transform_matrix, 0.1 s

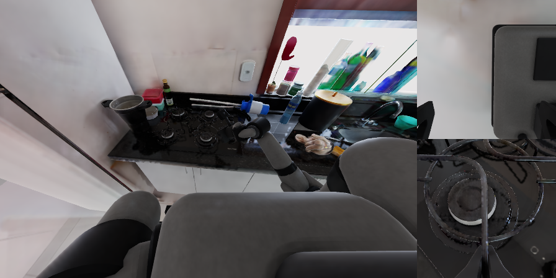R 510 -8 104, 58 46 -67, 63 -78 0, 4. L 164 265 -324, 18 1 -98, 0 -100 -1, 89. Base. Camera 60 61 527, 70 -2 -72, -1 -100 2
right matrix: 0.521 0.625 0.581 0.510 0.420 -0.781 0.463 -0.008 0.743 0.002 -0.669 0.104; gripper: 0.004
left matrix: 0.984 -0.001 0.177 0.164 -0.003 -1.000 0.009 0.265 0.177 -0.009 -0.984 -0.324; gripper: 0.089
base: 0.000 0.000 0.000

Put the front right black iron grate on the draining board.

right matrix: 0.520 0.627 0.579 0.509 0.420 -0.779 0.466 -0.007 0.743 0.001 -0.669 0.105; gripper: 0.000
left matrix: 0.984 -0.001 0.177 0.164 -0.003 -1.000 0.008 0.265 0.177 -0.009 -0.984 -0.324
